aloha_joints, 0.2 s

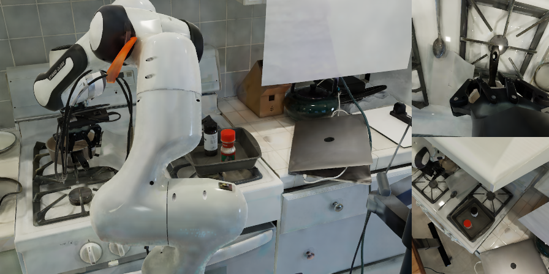R joints 1 35 32 -102 -24 129 16, 570 317 59, -2 -1 -100, -48 88 0, 47. Camera -571 -57 748, 88 -1 -48, -1 -100 0
[0.012, 0.609, 0.560, -1.772, -0.414, 2.250, 0.272, 0.55]

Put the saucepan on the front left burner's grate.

[0.028, 0.632, 0.551, -1.753, -0.427, 2.272, 0.300, 0.07]
